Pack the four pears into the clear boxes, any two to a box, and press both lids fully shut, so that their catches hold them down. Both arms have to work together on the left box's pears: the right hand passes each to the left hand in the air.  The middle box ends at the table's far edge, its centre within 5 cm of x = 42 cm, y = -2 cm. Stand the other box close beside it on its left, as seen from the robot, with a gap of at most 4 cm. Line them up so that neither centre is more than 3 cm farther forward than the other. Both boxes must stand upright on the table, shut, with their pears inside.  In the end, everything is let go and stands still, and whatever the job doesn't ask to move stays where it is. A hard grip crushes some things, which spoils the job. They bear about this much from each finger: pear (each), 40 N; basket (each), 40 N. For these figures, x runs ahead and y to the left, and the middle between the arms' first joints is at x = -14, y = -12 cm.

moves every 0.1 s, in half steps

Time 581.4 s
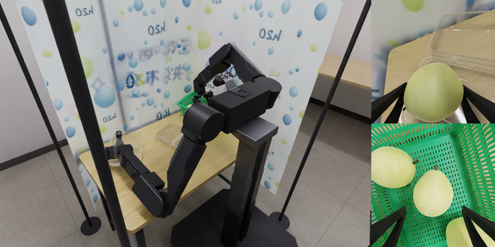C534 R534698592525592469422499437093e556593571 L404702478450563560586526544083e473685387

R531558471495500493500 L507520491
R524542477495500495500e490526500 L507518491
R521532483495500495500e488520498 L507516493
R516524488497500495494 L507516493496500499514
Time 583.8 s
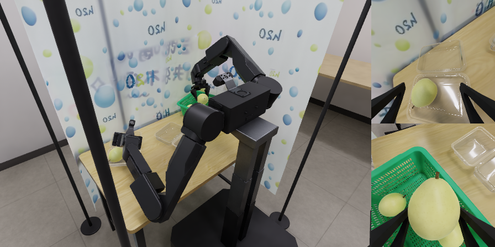C534 R525674579519578440404501470075e551581564 L422680482464552577591537518092e471678378

R438466458488528498500 L542466527503534519500
R442472458488530498500 L540464529505534519500
R444476457488532496500 L538462528505532521500
R444478455486530496500 L538458530505534521500
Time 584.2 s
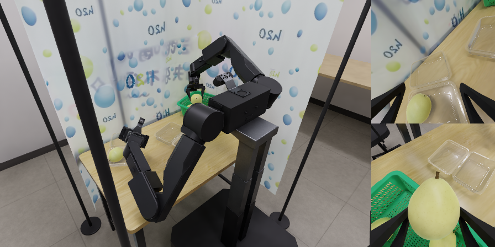C534 R515670569506570429400504495075e548581561 L432676487479546586588547497092e468675377

R443480452486528496500e500506502 L539452533507534521500
R444484455486530496500e507510509 L533454532506532523504
R443480450482532501500 L537456532507534521500
R452482460484532497500 L537456532507534521500
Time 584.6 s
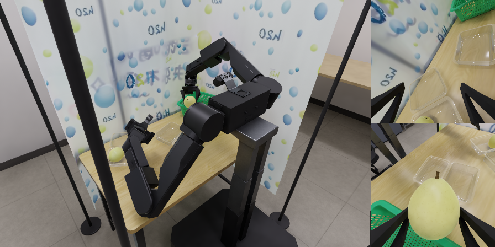C534 R505668557493561421402510517075e547583562 L442670494495539592579558479094e462672380

R450482460485532496500 L536456530507534521500
R450482458485532496500 L538458530507534521500
R448482455486530496500e500500500 L538458530507532521500
R451482454486530496500e497496495 L538458530509532522500
